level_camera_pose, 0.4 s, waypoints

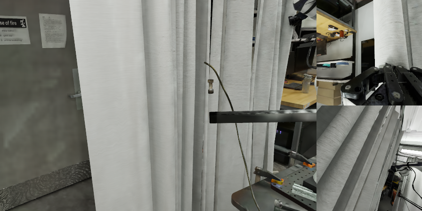R 784 -31 1482, -10 50 86, -99 -1 -11, 6. Camera 548, 0 30 95, 100 0 0
R696492621490550586401499489006

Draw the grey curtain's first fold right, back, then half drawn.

R700492624493550586400500492000
